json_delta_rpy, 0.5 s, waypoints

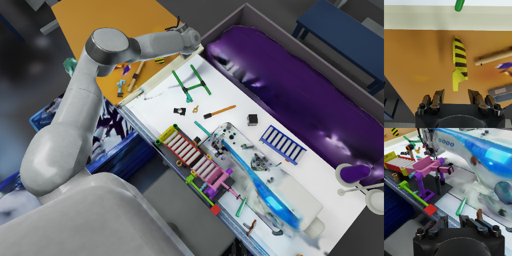R 203 -196 124, 55 50 -66, 67 -74 0, 23. L 545 642 124, -2 71 -70, -100 -4 -1, 49. Camera 137 -34 1086, 24 25 -94, 73 -69 0

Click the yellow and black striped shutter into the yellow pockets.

{"right": {"position": {"x": -0.1, "y": 0.0, "z": -0.1}}, "left": {"position": {"x": -0.4, "y": 39.3, "z": -37.8}, "rotation": {"roll": -0.3, "pitch": 0.7, "yaw": -0.2}, "grip": 0.40}}
